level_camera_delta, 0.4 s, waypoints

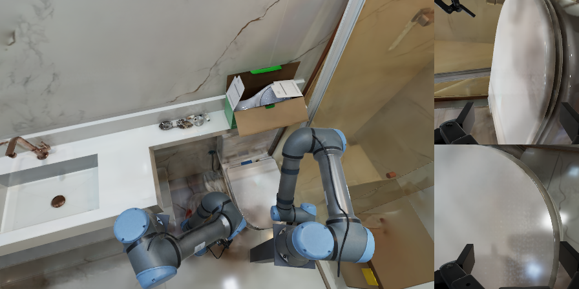R 444 1449 290, -11 85 52, 51 50 -70, 87. L 160 1453 275, 77 30 56, -20 95 -24, 87. Camera 1046, 2 88 48, 100 -2 0

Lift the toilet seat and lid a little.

R501522500 L500500500500500500500
